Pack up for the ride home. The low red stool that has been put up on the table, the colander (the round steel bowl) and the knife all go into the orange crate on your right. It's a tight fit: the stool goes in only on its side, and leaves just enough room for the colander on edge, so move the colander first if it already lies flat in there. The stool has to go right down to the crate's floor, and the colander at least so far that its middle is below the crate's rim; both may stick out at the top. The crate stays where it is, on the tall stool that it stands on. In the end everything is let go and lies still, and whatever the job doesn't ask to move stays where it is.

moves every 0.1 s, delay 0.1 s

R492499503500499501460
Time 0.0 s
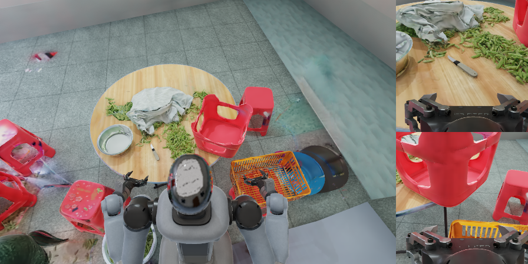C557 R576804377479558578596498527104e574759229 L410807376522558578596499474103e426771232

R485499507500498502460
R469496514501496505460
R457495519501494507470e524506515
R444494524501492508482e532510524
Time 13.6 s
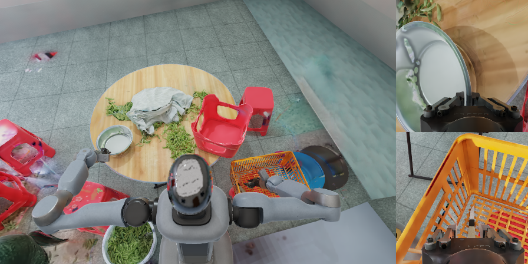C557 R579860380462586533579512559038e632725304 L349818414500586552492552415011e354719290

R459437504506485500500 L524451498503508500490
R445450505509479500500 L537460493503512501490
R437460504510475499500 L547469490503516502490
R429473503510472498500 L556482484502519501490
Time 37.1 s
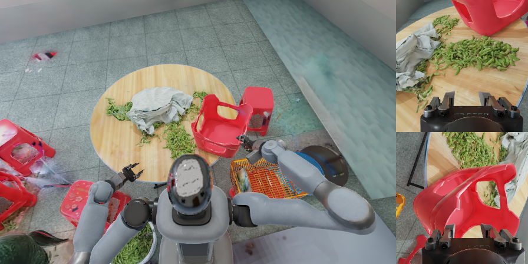C557 R552756403467572562441433546045e611659285 L414790378538562569563538432043e384739235

R484497509509475481500
R484500508509474482500
R485502508508473483500
R486505507507472484500e509509521
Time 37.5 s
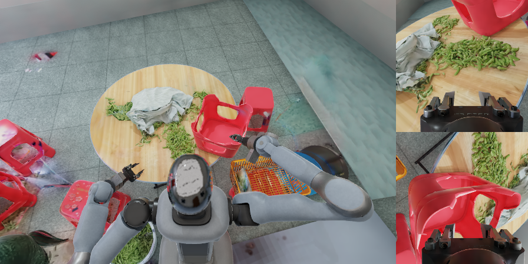C557 R545755406464573558413451508045e612658293 L414790378538562569563538432043e384739235

R488506508507472485500e511512522
R489508507507472486500
R490509506506471486500
R490511505505471487500
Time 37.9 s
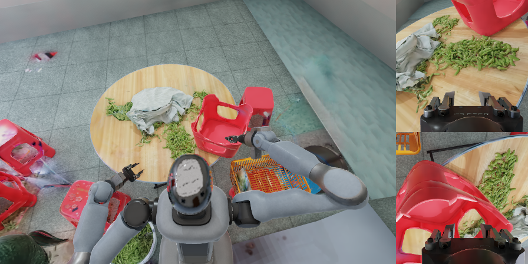C557 R540758408458576549410473465045e614661303 L414790378538562569563538432043e384739235

R491511506505471487500
R491512505505471487500
R491511506506471486500e481485532
R489514507505472487500e478484534
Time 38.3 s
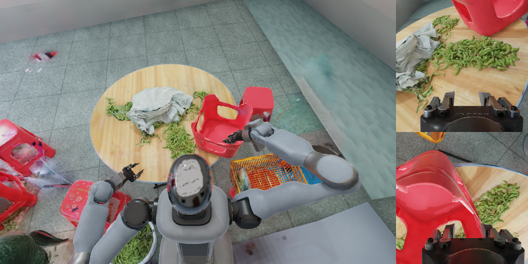C557 R535763410454581536432494427045e612661314 L414790378538562569563538432043e384739235

R489516507505474487500
R488522508504479490500
R485525508503483493500
R487523507501491496500
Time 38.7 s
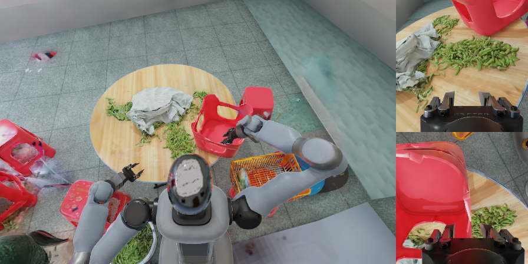C557 R530771413457586527461509408045e604657328 L414790378538562569563538432043e384739235

R490518506
R494509503
R498503500
hold
